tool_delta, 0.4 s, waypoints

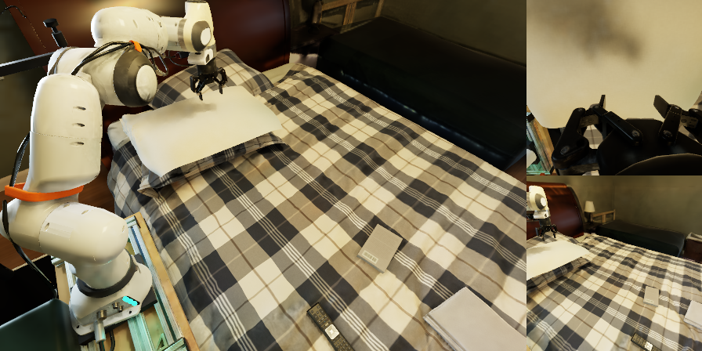R -217 615 987, -1 100 -2, 83 2 56, 88. Camera 997, 0 75 66, 100 0 0

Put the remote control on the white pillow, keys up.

R330607559500502499499
